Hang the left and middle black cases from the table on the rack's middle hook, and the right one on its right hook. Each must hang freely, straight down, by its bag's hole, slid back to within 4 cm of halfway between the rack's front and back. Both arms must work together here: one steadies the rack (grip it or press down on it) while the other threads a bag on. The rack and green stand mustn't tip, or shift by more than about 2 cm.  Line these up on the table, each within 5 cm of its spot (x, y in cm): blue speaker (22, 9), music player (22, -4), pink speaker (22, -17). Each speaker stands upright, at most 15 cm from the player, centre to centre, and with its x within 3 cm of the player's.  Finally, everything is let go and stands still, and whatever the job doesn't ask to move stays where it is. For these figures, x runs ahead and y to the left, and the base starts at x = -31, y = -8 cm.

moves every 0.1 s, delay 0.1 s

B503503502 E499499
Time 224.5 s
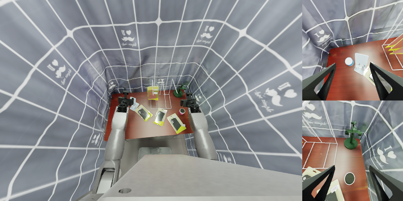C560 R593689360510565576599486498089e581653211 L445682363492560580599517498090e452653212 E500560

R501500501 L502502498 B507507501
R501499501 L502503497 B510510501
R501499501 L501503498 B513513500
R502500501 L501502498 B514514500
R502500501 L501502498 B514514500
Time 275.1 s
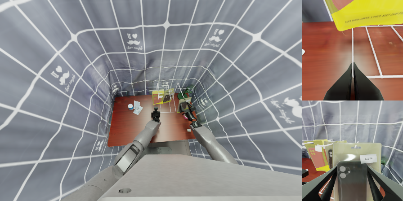C560 R577682347471495596596498529072e614642197 L512743353499557582600500501004e467651231 E500560

hold
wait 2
R499503504
R498505509
R498504508
R497500508
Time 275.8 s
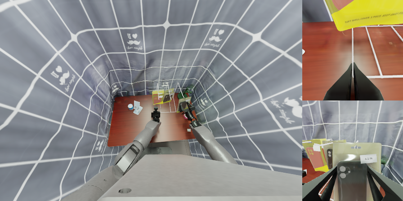C560 R577684349472495596596498528072e613643199 L512743353499557582600500501004e467651231 E500560

R497501507
R497501505
R497501505
R497502506
R497503507
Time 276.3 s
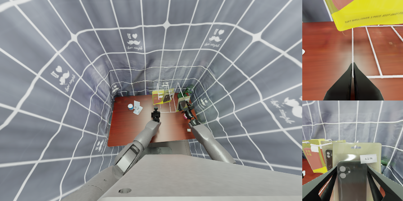C560 R576685351472495596596498528072e611644201 L512743353499557582600500501004e467651231 E500560

R497502508
R497501506
R498500503
hold
hold
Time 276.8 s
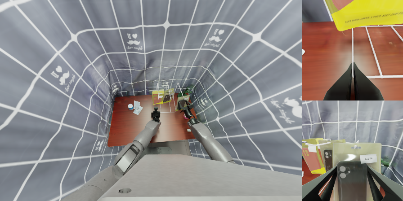C560 R576685353471494596596498528072e609645205 L512743353499557582600500501004e467651231 E500560

hold
R497501502502499501490
R495501505503499501490
R497501512504499501490
R498500518506498502490
R500499521506498502490
R501498522506499502490
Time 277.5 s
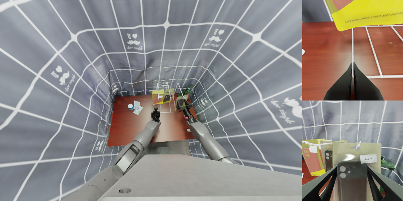C560 R574686358468487594595498532072e606646210 L512743353499557582600500501004e467651231 E500560

R501499521506499502490
R499500520506499502490
R499500520504499501490
R500499518e483504518
R501498516502500501490e483504514
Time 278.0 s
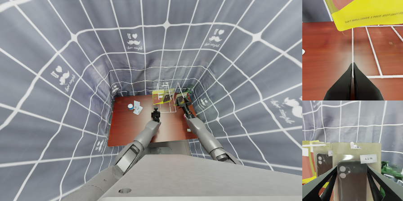C560 R574686367466478591594497534072e601648220 L512743353499557582600500501004e467651231 E500560

R500499509
R497501506501500501490
R499500506
R501499509502500501490
R500498510e488502511
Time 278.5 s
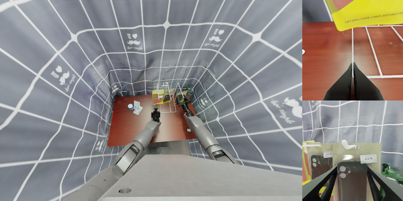C560 R574686371467476591594497534072e596648225 L512743353499557582600500501004e467651231 E500560

R500498510502500500490e486502511
R499500507
R499501503500500501514
R501500501500500501513
R501500500500500500511
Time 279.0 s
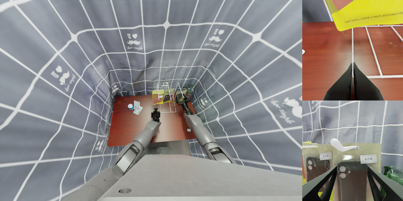C560 R573686373466474591594497534084e593649228 L512743353499557582600500501004e467651231 E500560

hold
hold
hold
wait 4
L500500500500500500527
L500500500500500500527
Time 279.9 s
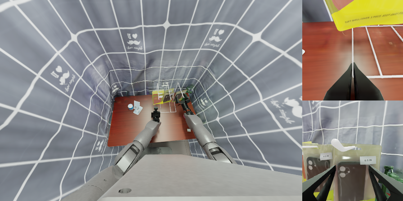C560 R573686373466474591594497534084e593649228 L512744353499557582600500501018e467651231 E500560

L500500500500500500521
hold
hold
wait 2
R504500487 L500497499
R509501475498500500500 L499494498
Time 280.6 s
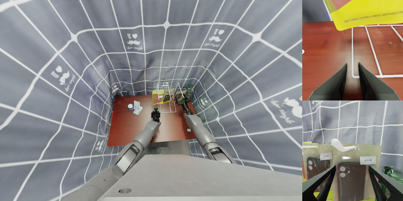C560 R573685373466473590594497534084e595649224 L512744353499558582600500501029e467651231 E500560

R511506463492500498500 L499494498
R516515458486500495500 L500495497
R514514461487500494500e518497453 L500497496
R514511464487501495505e516495457 L499496495
R513512465485502496505 L499494496
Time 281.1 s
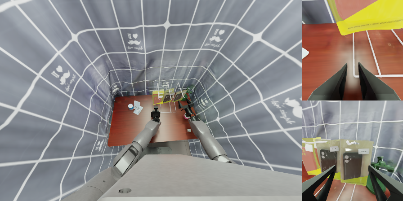C560 R581688356468495594595498532087e604647206 L512740353499557582600500501029e465651228 E500560

R502509472488499497500 L499496497
R510514474487502497500 L498496494500500500506
R515519476483505496500 L498494491500501500506
R514516479482506497500 L496493487500501500511
R513520480482506498500 L493494484499501500508
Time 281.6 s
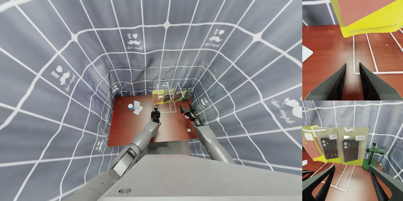C560 R585695345474522594596501527089e609644195 L510737349500557582600500500040e461652224 E500560

R513523484482507499500 L492494482499501500512
R512523486482508499500 L492494482499501500508
R512522489482508499500 L492494483499501500512
R512521490482508499500 L493494483499502500508
R512522491482508499500 L493493484500502500512
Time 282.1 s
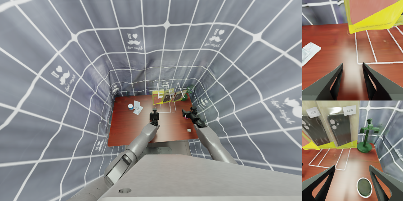C560 R592706340486550586599504513089e609643191 L507734342501559581600500499055e455653216 E500560

R511522492483509499500 L493493483500501500508
R509522492483509499500e485507507 L494494482499501500512
R509520494483508499500 L495494482499502500508
R509518495484508500500 L494494484499501500512
R508516496486507500500 L494495487500501500508
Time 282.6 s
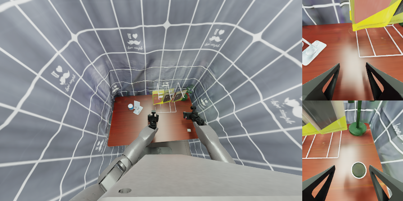C560 R599718335501575566600502496089e605646194 L504730334502559581600500497075e448653209 E500560

R507513497489506500500 L496496489500501500505
R502508498494503500500 L498497493
R502507498495503500500 L498497495500500500508
R503508497495503500500 L498497495500500500508
R503509497494503500500 L499497495499501500505
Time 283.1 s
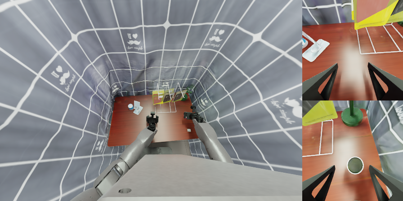C560 R601722333505582556599501490089e602647198 L503728331503559580600500496084e445652206 E500560

R503507498495502500500 L498499494
R503507499495503500500 L498498495
R504507498495503500500 L498498495
R502506499496502500500e506499507 L499498495
R500503500e509498504 L500499497
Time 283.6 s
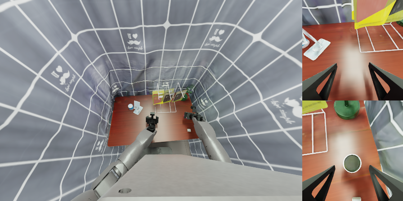C560 R601725332507587550599500486089e600648200 L502728329503560580600501495084e444652204 E500560

R500501500
R506499500
R503500500
hold
hold
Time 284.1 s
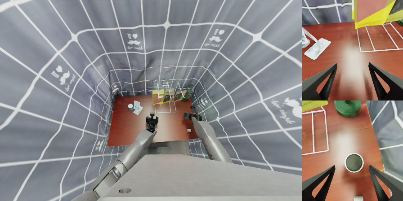C560 R602725332507587549599500486089e601648201 L502727329504560580600501495084e444652203 E500560

L500498502501501499500e501500499
L500494507502503499500e506501495
L498488512503504498500e513501490
L494483516504505498500e520501485
L494482513503507497500e526501481
L485488506501507498500e529500477
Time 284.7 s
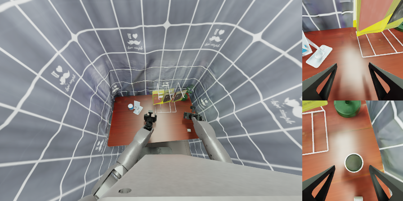C560 R602725332507587549599500486089e601648201 L497720337513555582599498485084e450652197 E500560

L473496498499507500500e529499475
L465504488496506502500e529497474
L460511478494505503500e528496474
L461515471492504502500e526495475
L465518468492502502500e522495479
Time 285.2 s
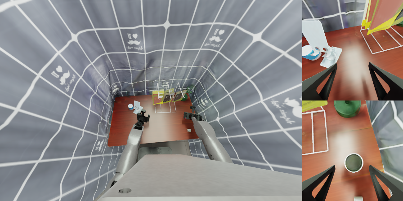C560 R602725332507587549599500486089e601648201 L478722331519561577597501475084e460651188 E500560

L473515471493501501500e518496483
L485510480495501501500e512497490
L497504491e507499496
L503501498
L503498502
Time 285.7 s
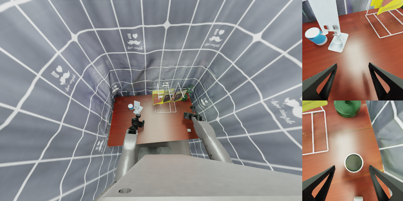C560 R602725332507587549599500486089e601648201 L469728322518568571597500475084e466650182 E500560

L502498503
L501499502
hold
hold
hold
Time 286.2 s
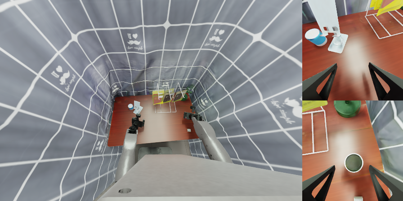C560 R602725332507587549599500486089e601648201 L469727322518568571597501475084e464650184 E500560

hold
R501504501 L487501506500503500500
R502508501 L473501512499506500500
R503511502 L461500518500507501500
R501510503 L452499520500506502500
R500510504e507498508 L457500518500507502500
R501509504e509498508 L462501516499507501500
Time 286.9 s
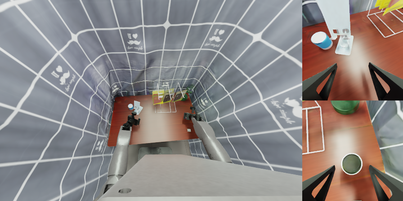C560 R603730332508587550599500486089e602648203 L456727329527568568593500463084e453651191 E500560

R503513505 L463501517499507501500
R504516506 L462500519500507501500
R501518506 L462499520500506502500
R497513505 L464498524500506502500
R499509505 L469498527500507501500
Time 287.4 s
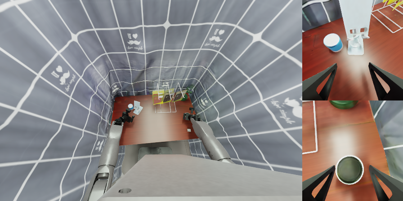C560 R605738333508587549599499485089e603647207 L441728336535570563588500452084e439651203 E500560

R498505504 L475498525500505501500
R496502503500500501461 L482496530500505501500
R496500502500500501461 L488497534499506500500
R496500502500500501474 L491498528499505500500
R497500501500500501492 L490493534501504501500
